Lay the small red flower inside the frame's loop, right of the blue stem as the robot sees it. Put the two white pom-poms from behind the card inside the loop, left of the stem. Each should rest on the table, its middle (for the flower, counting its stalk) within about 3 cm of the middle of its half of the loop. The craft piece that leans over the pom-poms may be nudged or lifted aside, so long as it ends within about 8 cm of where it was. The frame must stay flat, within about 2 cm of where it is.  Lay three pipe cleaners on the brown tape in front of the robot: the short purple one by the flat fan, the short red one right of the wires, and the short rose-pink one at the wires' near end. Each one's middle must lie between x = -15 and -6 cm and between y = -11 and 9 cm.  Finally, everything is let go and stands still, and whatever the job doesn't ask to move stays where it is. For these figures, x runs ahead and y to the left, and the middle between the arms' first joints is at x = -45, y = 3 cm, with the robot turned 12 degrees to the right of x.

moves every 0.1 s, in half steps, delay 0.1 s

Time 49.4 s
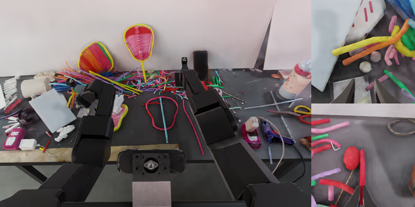C550 R530681441497578562600500505003e551626338 L403673401434572521531500595024e433648323

R482496499
R494494501
R502490504
R506478499
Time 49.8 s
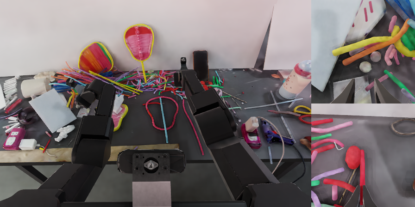C550 R529681441497578562600500505003e551627337 L403673401434572521531500595024e433648323

R506464499
R509448491
R513446475
R502448457507498501497
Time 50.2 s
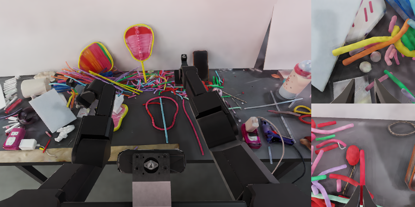C550 R530675438497580560600500505003e553631335 L403673401434572521531500595024e433648323

R493446446507494501497
R467460418510478502497
R452474394512466501497
R444492372509460500497
